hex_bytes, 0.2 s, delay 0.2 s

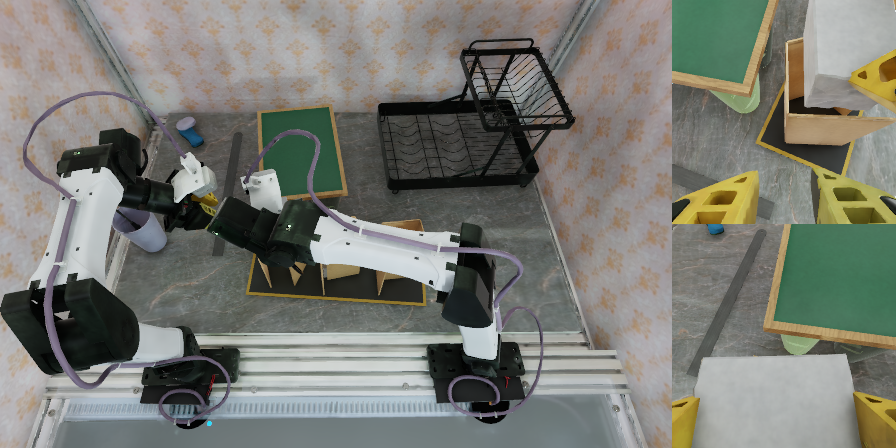R -129 622 375, -21 66 72, 96 0 29, 78. L -244 625 389, 67 71 22, 33 -2 -94, 30. Camera 854, 0 87 49, 100 0 0

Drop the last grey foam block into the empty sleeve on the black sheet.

7FB7FA7FE800800800379800800800800800800AD9
